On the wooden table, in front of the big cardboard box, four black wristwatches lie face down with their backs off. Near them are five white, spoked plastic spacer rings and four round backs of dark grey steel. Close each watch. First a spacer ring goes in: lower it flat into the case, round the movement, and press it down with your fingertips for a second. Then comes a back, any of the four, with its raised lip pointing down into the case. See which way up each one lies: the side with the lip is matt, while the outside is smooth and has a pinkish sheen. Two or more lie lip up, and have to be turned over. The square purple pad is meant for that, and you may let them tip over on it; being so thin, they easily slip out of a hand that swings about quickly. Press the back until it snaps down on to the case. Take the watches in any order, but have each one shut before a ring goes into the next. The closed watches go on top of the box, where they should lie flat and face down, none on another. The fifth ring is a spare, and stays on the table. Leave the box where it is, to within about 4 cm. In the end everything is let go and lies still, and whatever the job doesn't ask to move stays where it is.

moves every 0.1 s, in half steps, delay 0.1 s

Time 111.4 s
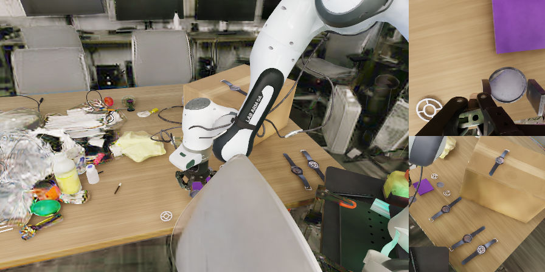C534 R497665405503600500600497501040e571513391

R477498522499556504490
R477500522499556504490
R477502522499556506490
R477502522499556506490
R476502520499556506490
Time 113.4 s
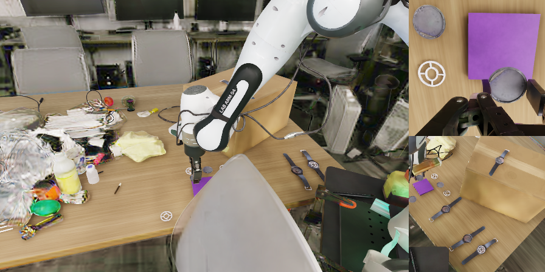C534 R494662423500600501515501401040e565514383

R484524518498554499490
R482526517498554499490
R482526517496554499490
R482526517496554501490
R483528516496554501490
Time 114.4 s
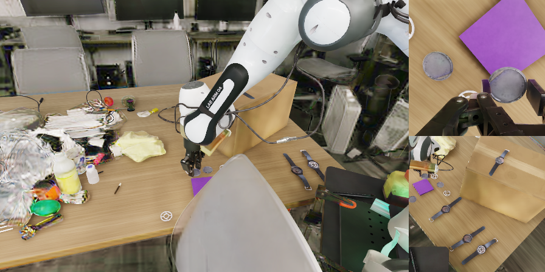C534 R494663431500600501450501413040e562517381

R484552504496512501490
R486550501496508501490
R486546501496508501490
R485546499
R487546497
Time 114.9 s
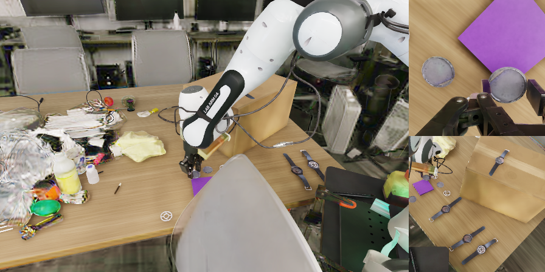C534 R493667433501600501442501418040e561522382

R486540495
R488536495
R488530495
R488528493
R488526493
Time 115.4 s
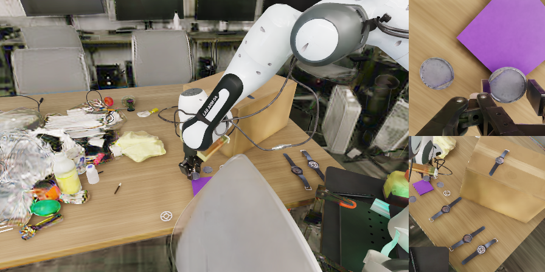C534 R493669434501600501442501419040e560524382

R490526492
R492526492
R495520495
R495510497
hold
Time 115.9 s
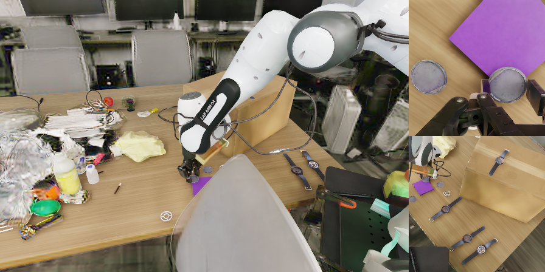C534 R492673433500600500441500419040e559527382

hold
hold
hold
hold
hold
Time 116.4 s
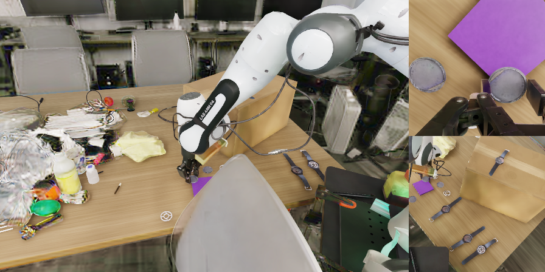C534 R491673433500600499442500419040e559528382

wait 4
R505496497
R507496496
R507496496
R507496496
R507496496
R507496496
R507496496
R507496496
R504496499
R502496500
R499496502
R497496503
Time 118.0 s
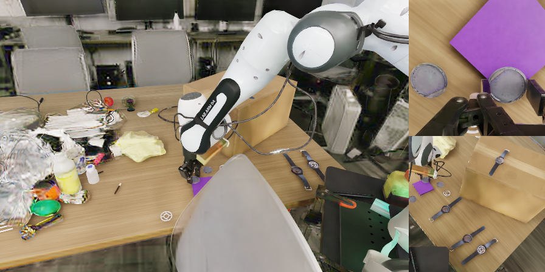C534 R493673432501600499441500419040e559527382

R495496503
R494498501
R496500501
hold
hold
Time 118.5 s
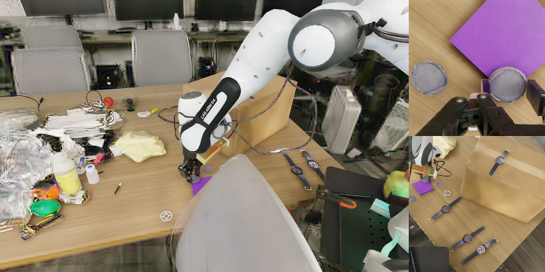C534 R493672432500600499442499419040e560527382

hold
R500500500502500500518
R500500500502500500518
R500500500502500500518
R500500500500500498513
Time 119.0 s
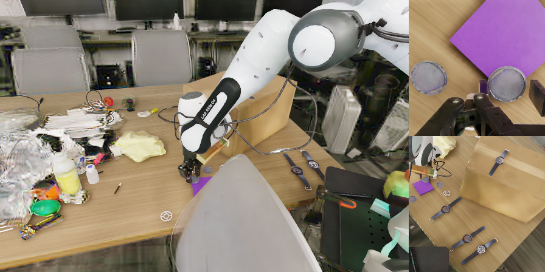C534 R492672432500600499442499419050e560526382

R500486500502500501505
R500474500505500503500
R498476500514500517500
R500480500521500528500
R507490494527500535500
